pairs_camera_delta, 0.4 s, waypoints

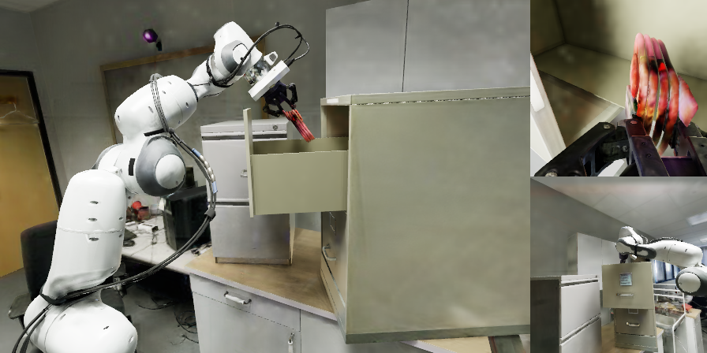R 95 -211 973, 63 64 44, -76 60 23, 25. Camera 752, -5 -97 -24

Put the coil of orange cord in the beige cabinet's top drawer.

position x=+35 y=+106 z=-28 rotation rx=+0.1 ry=+0.2 rz=+24.0 grip=-25
